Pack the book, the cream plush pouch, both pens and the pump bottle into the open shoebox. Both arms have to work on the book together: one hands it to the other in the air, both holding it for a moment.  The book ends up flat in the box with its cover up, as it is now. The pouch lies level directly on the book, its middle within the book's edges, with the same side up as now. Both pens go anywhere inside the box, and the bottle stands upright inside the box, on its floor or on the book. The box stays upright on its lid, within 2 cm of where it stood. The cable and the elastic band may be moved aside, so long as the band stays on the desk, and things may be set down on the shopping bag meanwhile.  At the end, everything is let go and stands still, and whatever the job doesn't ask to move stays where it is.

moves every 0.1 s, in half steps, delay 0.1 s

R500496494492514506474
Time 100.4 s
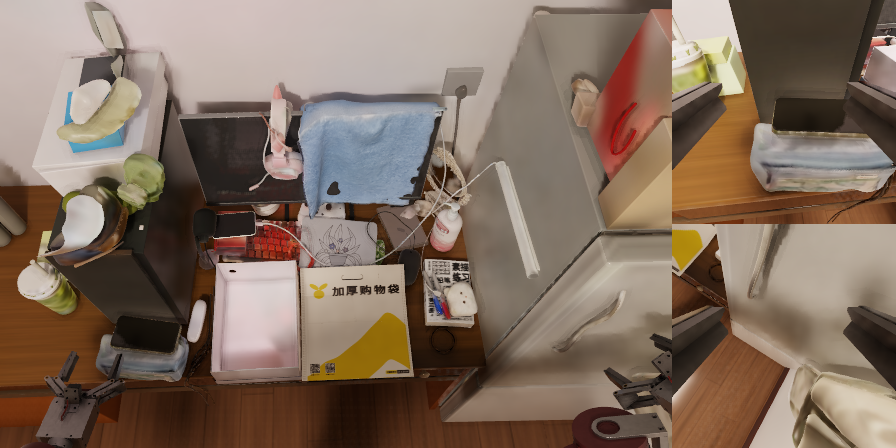C561 R621722314495581558579468552082e670692268 L372784334502535594600504496083e375738188

R502494488484528509474
R503490486485532507470
R502488488485532507485e482444449
R498484489487534508493e477438445
R495480490489536509500
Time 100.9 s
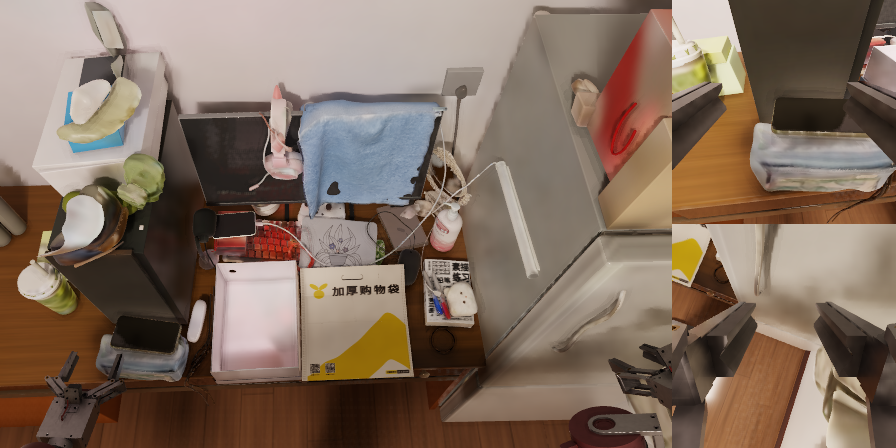C561 R620719312499587549592482533044e667682261 L372784334502535594600504496083e375738188

R489482496492528506500
R484486499492524504500
R481488500492522504500
R489492501496514501500
R489494501496512501500
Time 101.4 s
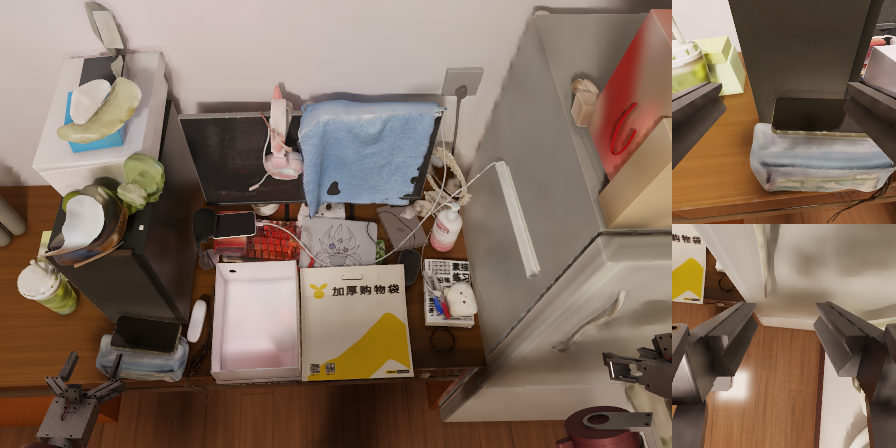C561 R615715311504590543599491511044e661668255 L372784334502535594600504496083e375738188

R480494502495516502500
R478496503496518501500e465456486
R478496503496516499500e464456488
R487496502496512499500
R485502499496508499500
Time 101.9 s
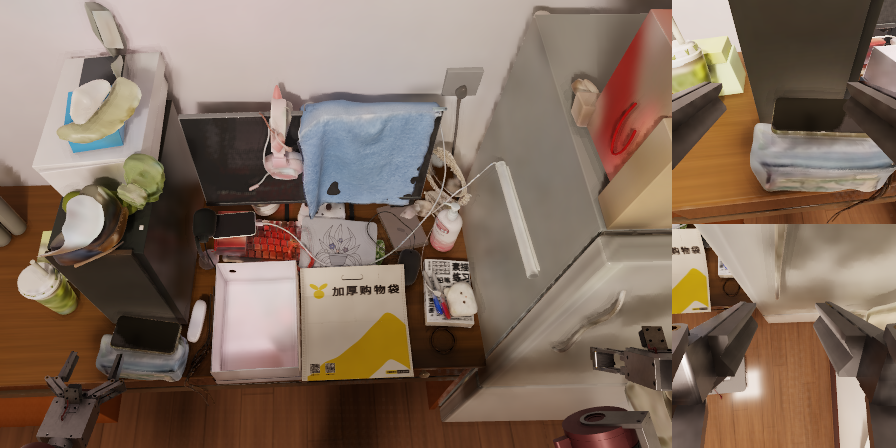C561 R609713312507592539600494498044e654659253 L372784334502535594600504496083e375738188

R479506499496506501500
R477506500496506501500
R477506500496508501500
R477506500496506499500
R477506500496506499500
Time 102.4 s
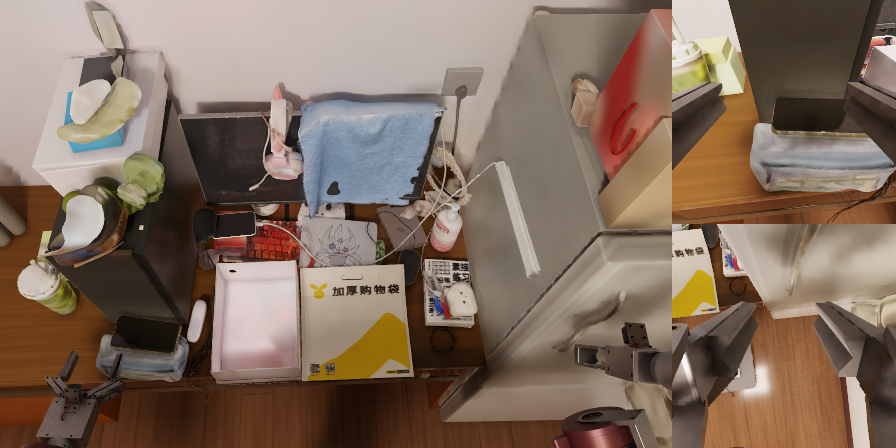C561 R603713312507593536600496491044e649653254 L372784334502535594600504496083e375738188

R478506501496508501500
R478508501494504500500e481482523
R478510503e485484526
R478514503496502499500
R478514503
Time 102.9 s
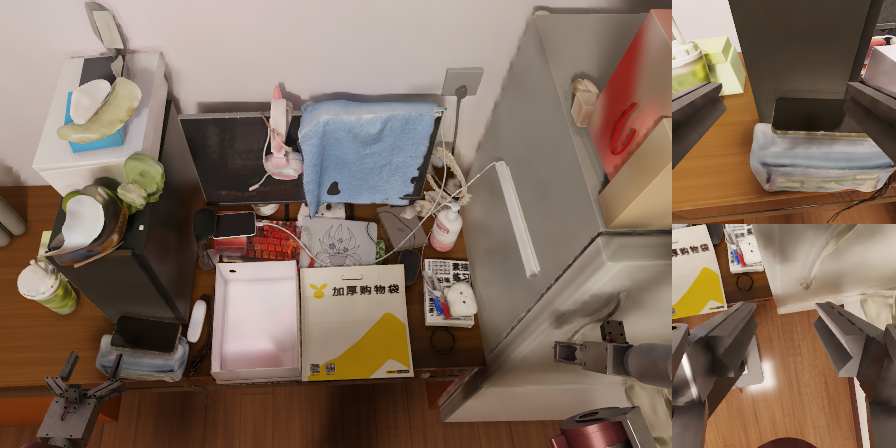C561 R595715312507594533599497488044e644648258 L372784334502535594600504496083e375738188

R478512503497502497500
R478512503496504499500
R480512504e481486530
R480510504497502497500e484488533
R482514502495500496500
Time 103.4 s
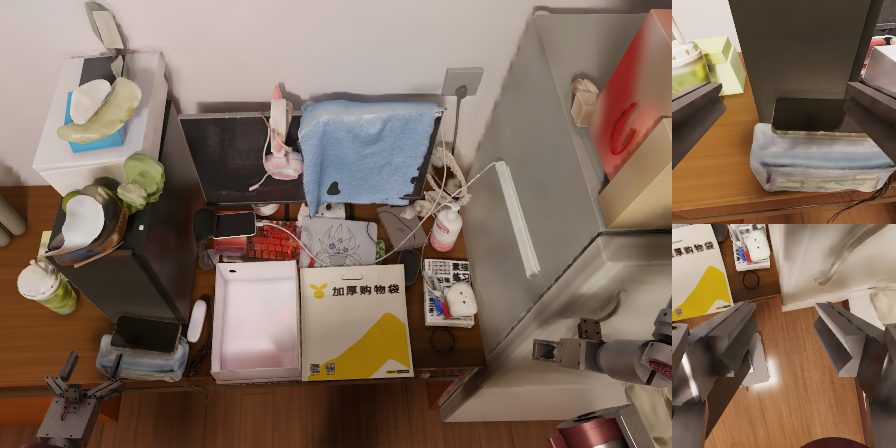C561 R588717313507595531599497485044e639645261 L372784334502535594600504496083e375738188

R489516502
R490514503496502499500
R490514503
R491512501497502497500
R493510502e489494526
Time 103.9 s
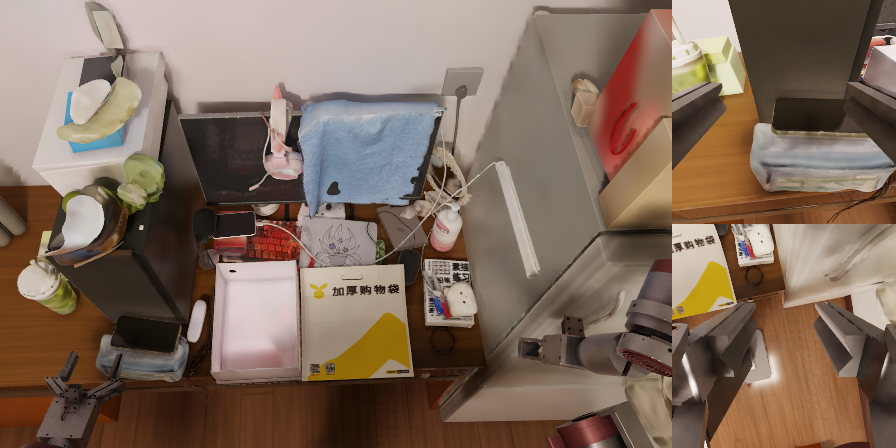C561 R584720313508596528599497484044e635642265 L372784334502535594600504496083e375738188

R495510502e493498527
R496512501
R496510501497502497500
R497508503
R497508501
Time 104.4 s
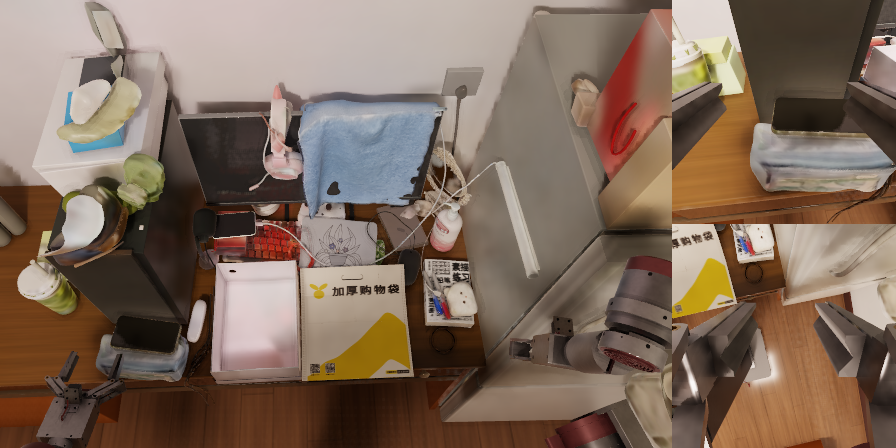C561 R582722314509596527598495483044e633641269 L372784334502535594600504496083e375738188

R497508501e498502518
R499506502e499502521
R499508502
R500506500
R502506501498502499500
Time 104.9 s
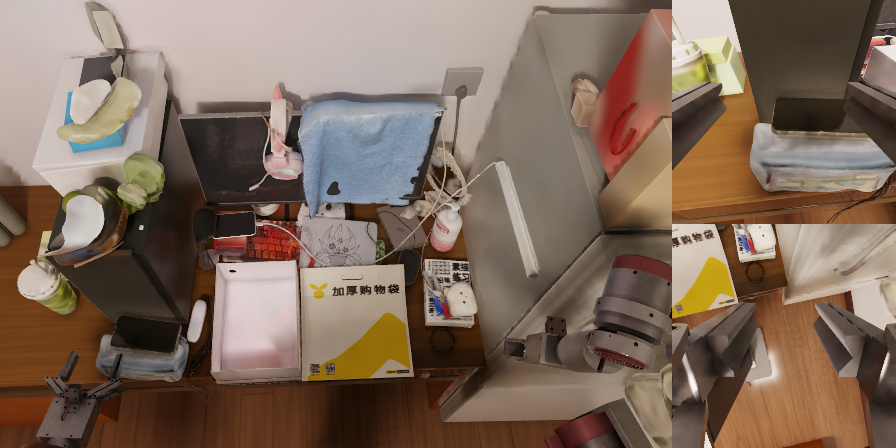C561 R580723314509596526598495482044e632641272 L372784334502535594600504496083e375738188

R499506502
R499506502
R502506501
R502506501e495500520
R499504502e495500521
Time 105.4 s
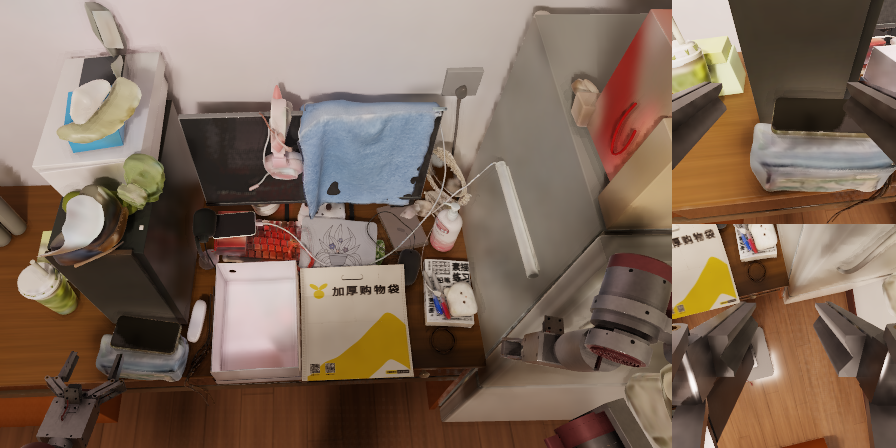C561 R579724314509596526598496482044e631641273 L372784334502535594600504496083e375738188

R499506502497500497500
R502506501
R500506500
R500506500
R502504501
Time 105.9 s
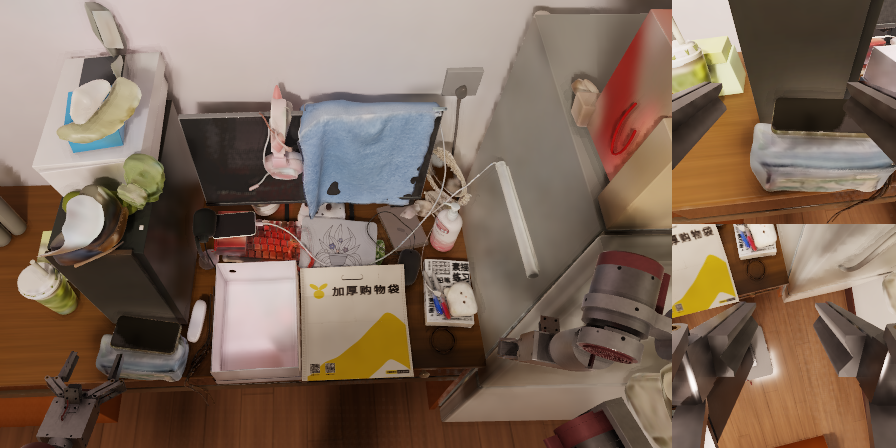C561 R578725314510596525598495481044e630641276 L372784334502535594600504496083e375738188

R504502501
R504502501
R504502501
R504502501
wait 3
R499498504e497498503
R493492519505502498500e486496510
R483482538512504496500e469490523
R471474553517504493500e454488535
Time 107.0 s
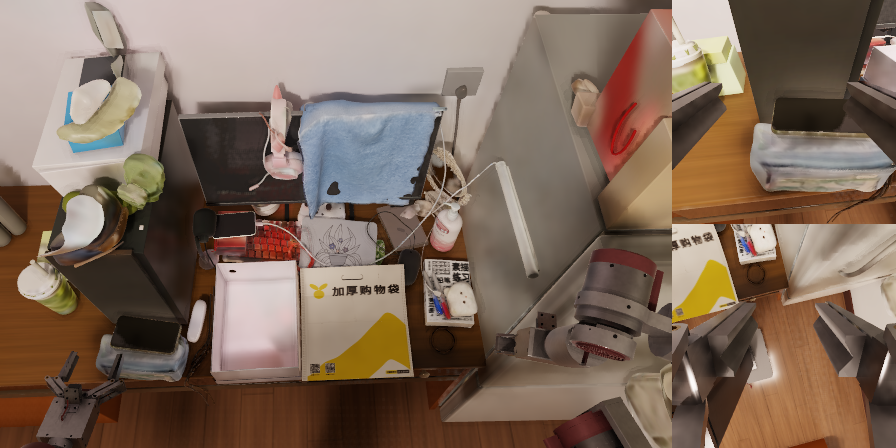C561 R577724317512595527598494480044e627640278 L372784334502535594600504496083e375738188

R456470565519506494500e439488547
R438468574520508496500e426492555
R420468578522508499500e413498563
R402472576522508503500e404508570
R387482569518510508500e396520574
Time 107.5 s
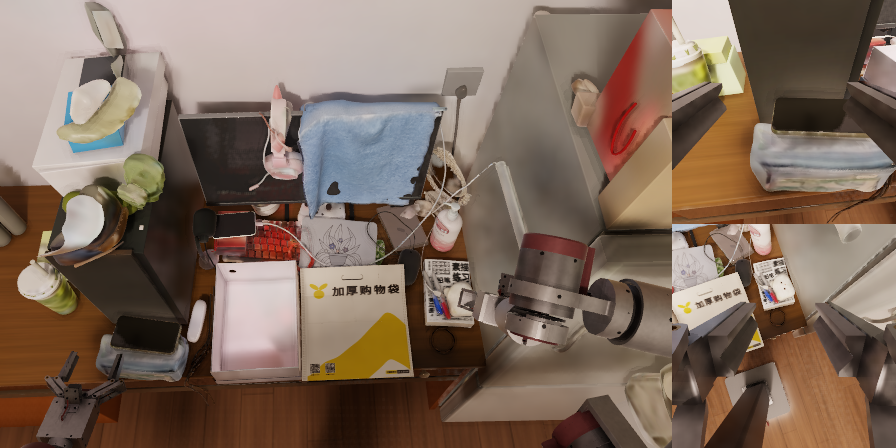C561 R561714336516588544596498471044e610639291 L372784334502535594600504496083e375738188

R375496561514514513500e389532576
R367510547511518518500e383546574
R366526532503522522500e385560570
R372544515496526524500e385574562
R386562501490532524500e391584553
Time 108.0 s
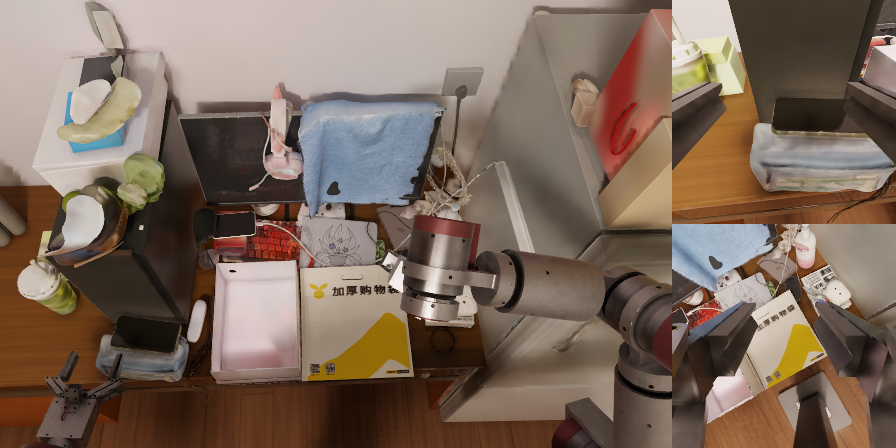C561 R528714349510585551587518454044e582649309 L372784334502535594600504496083e375738188

R403578488482538521500e399590541
R422588473477540517500e407592529
R438596458473542512500e417592520
R454600448470542507500e423590507
R472596440470540500500e436582501
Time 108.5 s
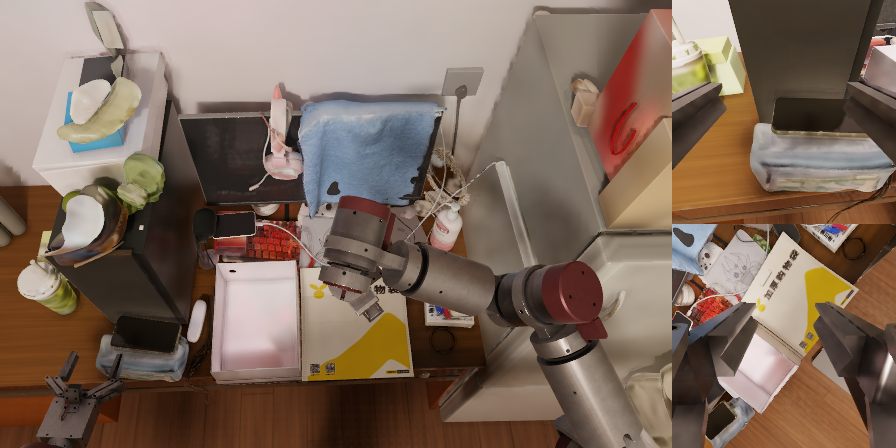C561 R507734345511594532559520422044e558671317 L372784334502535594600504496083e375738188

R484588435472538497500e447574494
R494576439475532493500e456562491
R501562443479526493500e467550491
R501546454484518492500e477536492
R501526473491510495500e486520493
